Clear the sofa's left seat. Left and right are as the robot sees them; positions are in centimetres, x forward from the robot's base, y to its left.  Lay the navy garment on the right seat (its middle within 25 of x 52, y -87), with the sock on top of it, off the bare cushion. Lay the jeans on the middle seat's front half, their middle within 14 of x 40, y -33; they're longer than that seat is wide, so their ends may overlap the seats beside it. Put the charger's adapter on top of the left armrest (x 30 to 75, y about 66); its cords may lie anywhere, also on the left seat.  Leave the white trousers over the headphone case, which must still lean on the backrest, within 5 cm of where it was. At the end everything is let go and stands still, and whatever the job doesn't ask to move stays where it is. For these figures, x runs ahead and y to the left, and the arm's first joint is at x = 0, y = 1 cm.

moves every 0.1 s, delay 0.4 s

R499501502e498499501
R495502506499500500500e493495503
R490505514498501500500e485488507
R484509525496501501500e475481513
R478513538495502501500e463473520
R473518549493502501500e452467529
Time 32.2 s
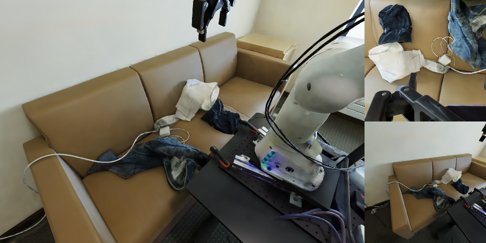C544 R521533375505596527432524430089e620477298

R470523560491503501500e443463540
R469529570490504502500e436462551
R471537580489505503500e432464562
R476546589489506503500e431469572
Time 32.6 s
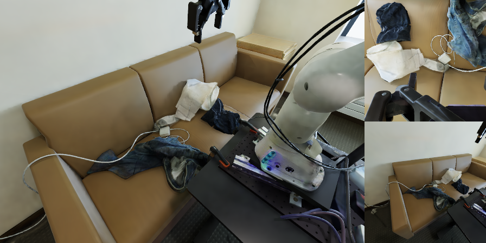C544 R516538384504597525430520431089e612472302

R483556596489507503500e431477582
R492566601490508504500e434485591
R502576604491509504500e440496599
R514585604491510505500e447507604
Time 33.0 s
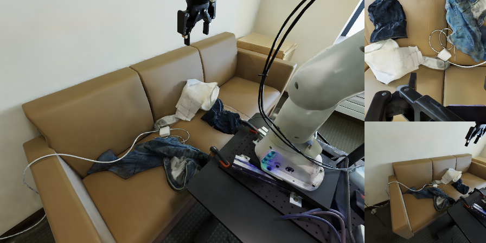C544 R510548404502598518426514434089e598464314

R527593602492511504500e456518608
R520567572495508503500e470517578
R528572568496508503500e477525577
R537578565496509503500e485532578
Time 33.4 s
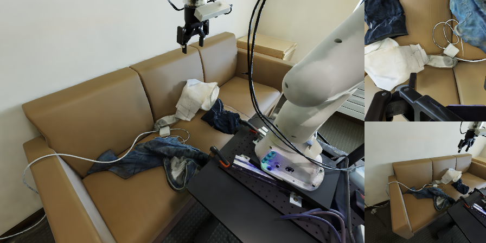C544 R513573437499600508419504442089e580462342

R553592566497511503500e492541584
R567606563497512503500e498552589
R549580546498508502500e499542567
R551582538498508502500e504547563
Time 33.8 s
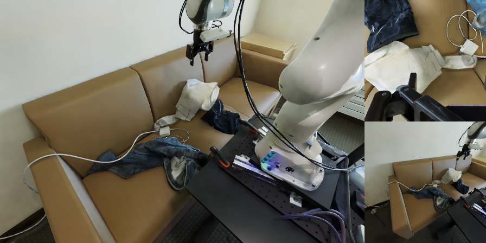C544 R524594455499600504414501450089e573467364

R553581531499508501500e508550557
R563585525499509501500e513554555
R570589518499509500500e518558553
R569586511499508500500e520558547
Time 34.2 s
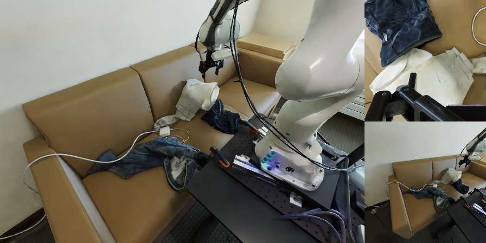C544 R546626470499600501408499461089e573481388

R560577506500506500500e519554539
R547563503500505500500e516546529
R534546503500503500500e512536520
R520528504e507523512
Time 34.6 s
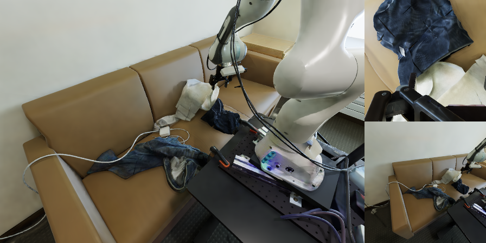C544 R568652473500600500405500470089e577496401

R508512506e503512506
R502502507
R499497507
R499497505
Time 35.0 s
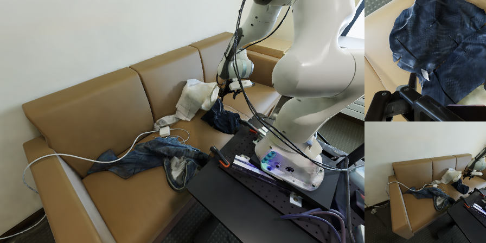C544 R579667471501600498403500474089e581506408

R499498504
R499498503
R499498502
R499499502
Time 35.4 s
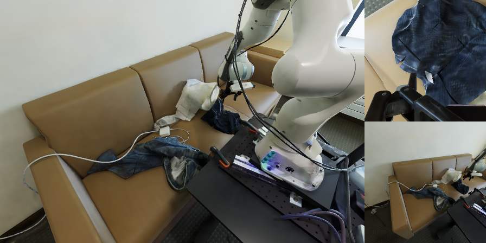C544 R580668472500600499403500474089e582508409

hold
hold
hold
hold
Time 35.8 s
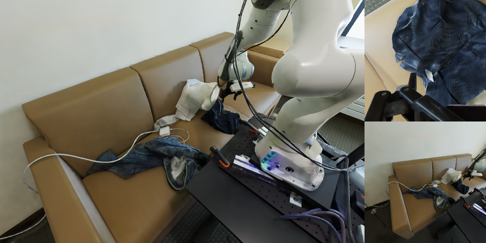C544 R580667473500600499404500474089e582508409

R500509498500500500490
R502518497500500500490
R504532494501500500473
R506545493501500500482
R506543495500500500483
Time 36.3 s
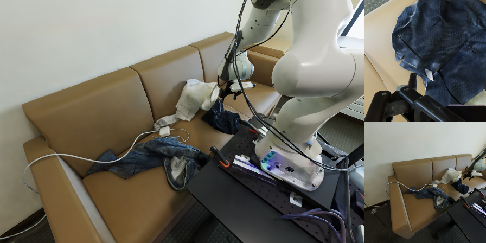C544 R579667473500600499404500474089e582509410

R507547496500499500480
R508548498500499500482
R509542500501499500482
R508542501501500500492
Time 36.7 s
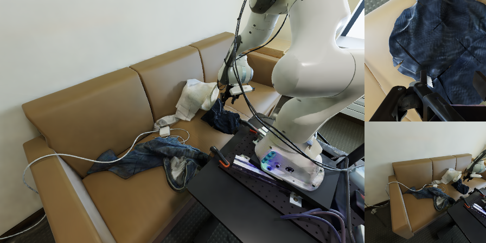C544 R580675470500600499404500473062e582514412

R507542502501500500495
R506538503501500500495
R505534503
R505523503
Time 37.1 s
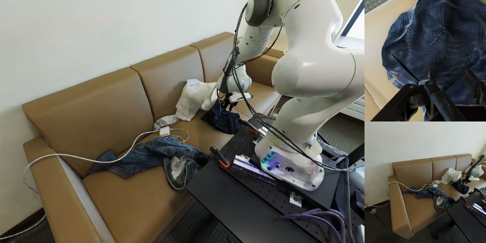C544 R581687469500600499404500473044e582524415

R505515503
R504509502500500500460
R504507502500500500460
R504507502500500500460
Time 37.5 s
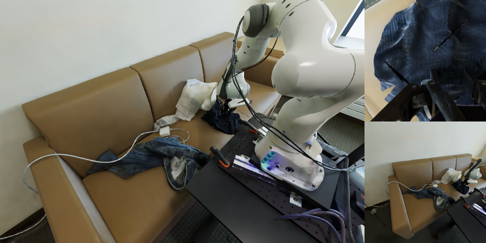C544 R581696469500600500404500473040e583532416

R501507500500499500476
R500508498499499500489
R499507498499499500491
R499505497499500500491
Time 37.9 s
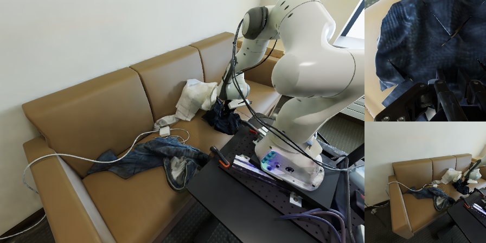C544 R582697470500600500404500473010e583533416

R499503497499500500491
R499502497
R499501496
R499501496
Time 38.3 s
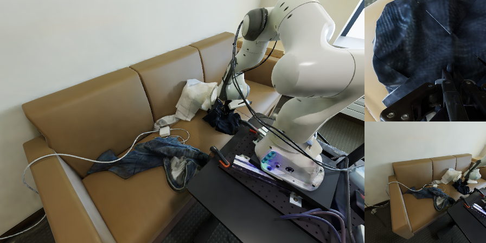C544 R582698470500600501404500472009e583534416

R499501496
R500490496
R501479496
R503463497
R504447497
R508431500
R511419503
R510430503
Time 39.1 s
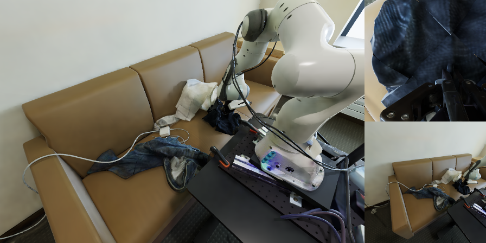C544 R582698470500600500404500472009e583533416

R514429507
R517428510
R518432511
R518436511
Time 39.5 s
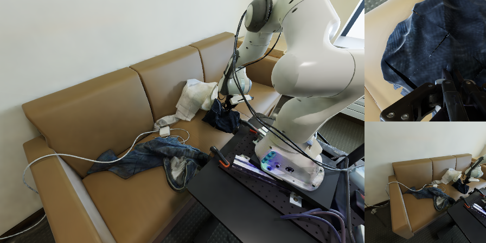C544 R584683472500600499404500473009e584522414

R512450506
R507464501
R503474497
R502479496
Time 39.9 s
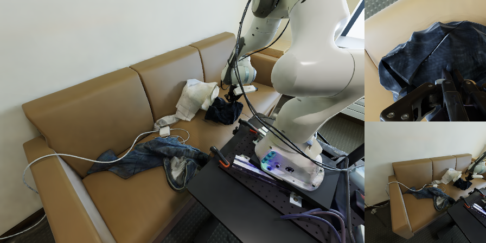C544 R588671476500600499404500473009e586513412

R502480498
R503479500
R503479501
R503481502
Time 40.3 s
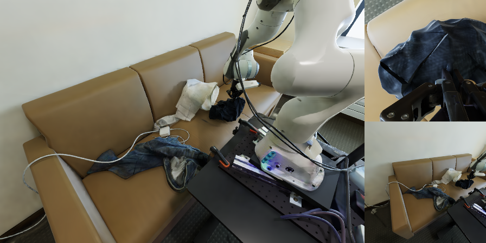C544 R589667476500600498404500473009e587509410

R502486502
R501493501
hold
R499504501
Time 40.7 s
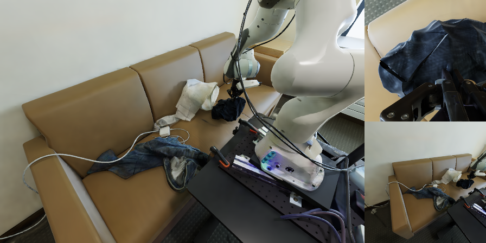C544 R589664476500600499404500473009e588507409

R499505501
R499505503
R500505503
R500505503
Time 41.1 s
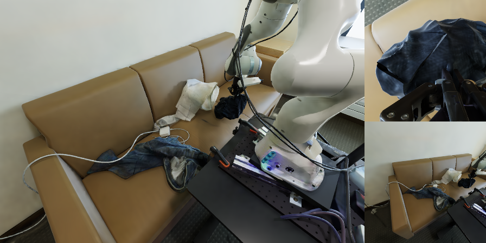C544 R590661475500600500404500473009e588504408

R500505503
R500504503
R500503504
R500502505
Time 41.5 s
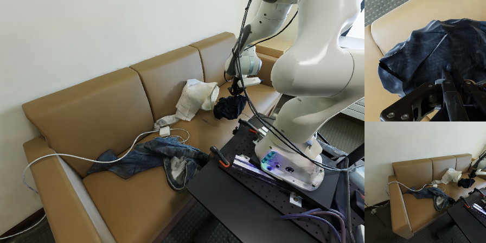C544 R590661475500600499404500472009e588504408

R500502505
R500501503
hold
hold
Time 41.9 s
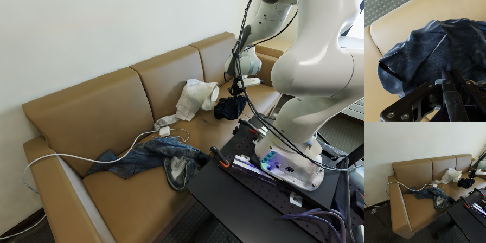C544 R590662475500600499404500472009e588504408

hold
hold
hold
hold
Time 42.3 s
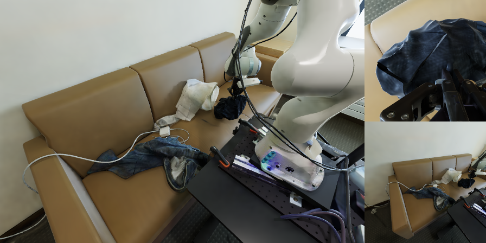C544 R590662476500600500404500472009e588505408

hold
R507498510502500500491
R513497520504499499491
R521497532506499499491
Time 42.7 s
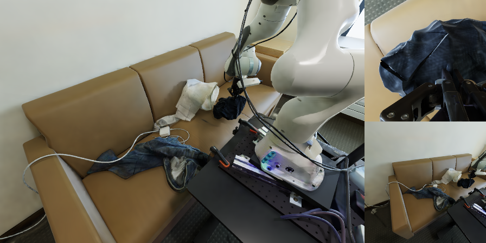C544 R590662476500600500404500472009e588505408

R527498539507499499491
R530499543507499498491
R531501544508499498491
R530501544508499498491
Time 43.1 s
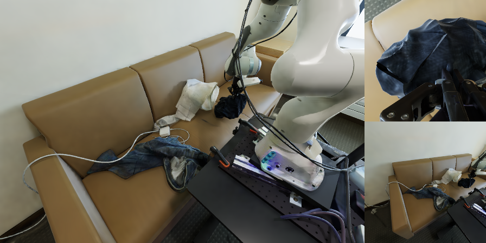C544 R592661482500600504404502472009e589506409

R529501545508498498491
R521502534506499499491
R521502535506499499491
R521501537506499499491
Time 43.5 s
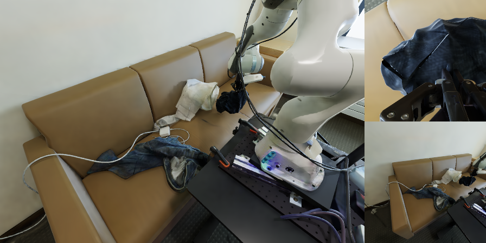C544 R600659492502599511404505472009e592509410

R523500542507498499491
R518501534506498499491
R517502537506499499491
R515503541507499499491
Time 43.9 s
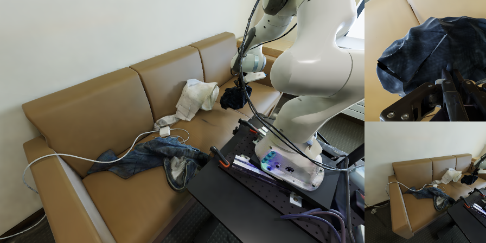C544 R607659504503598518404508472009e595515412

R515503548509499499491
R512504539507499499491
R509506541508499499491
R507507545509499499491
